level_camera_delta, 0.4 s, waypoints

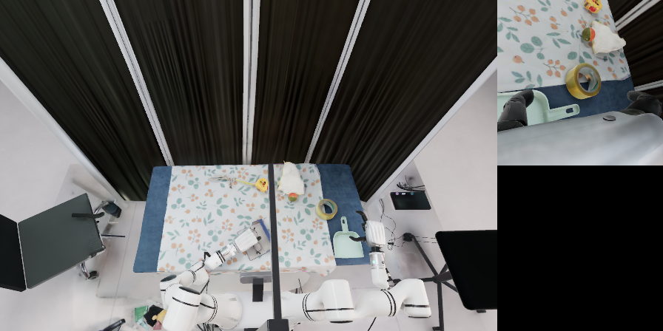R 488 1165 438, -53 63 58, 21 -56 80, 106, tips -5 66 143, -9 160 139, -19 85 83, -35 87 75, -51 85 66. L 43 1346 423, 46 86 22, 78 -52 36, 0, tips -3 100 105, 16 109 137, 24 79 93, 38 81 81, 52 81 67. Camera 1362, 1 84 54, 100 -1 0

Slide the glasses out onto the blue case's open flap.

Rt500500500 L501503500498499500518t501498507i500503502
